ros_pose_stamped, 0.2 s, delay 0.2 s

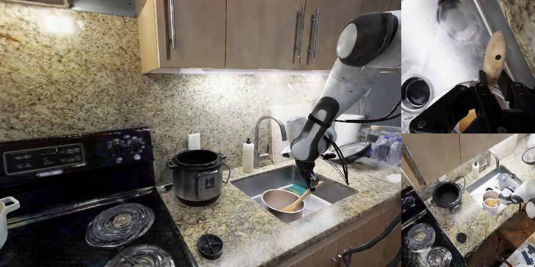R 512 -375 211, -9 -34 -94, -90 43 -8, 21. Camera 3 423 675, 88 -42 -24, -43 -90 -2
pose: {position: {x: 0.5119, y: -0.3749, z: 0.2113}, orientation: {x: 0.518, y: -0.837, z: 0.124, w: 0.128}}
gripper: {position: 0.0209}

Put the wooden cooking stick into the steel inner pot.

pose: {position: {x: 0.5144, y: -0.3760, z: 0.2014}, orientation: {x: 0.513, y: -0.839, z: 0.128, w: 0.126}}
gripper: {position: 0.0574}
